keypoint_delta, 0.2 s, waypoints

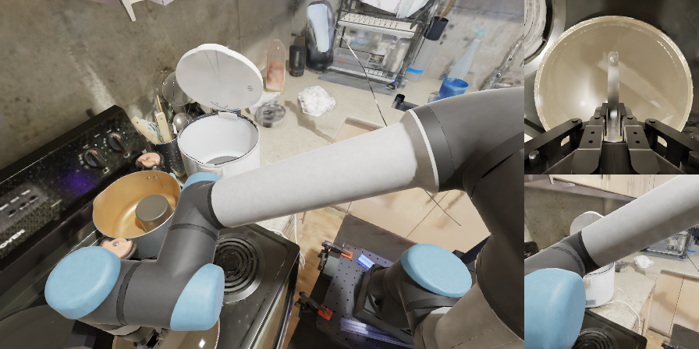R -207 586 100, 1 100 0, -10 1 100, 12. Camera 885, 0 75 66, 100 0 0

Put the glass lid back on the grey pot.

R500394501501501514496501488
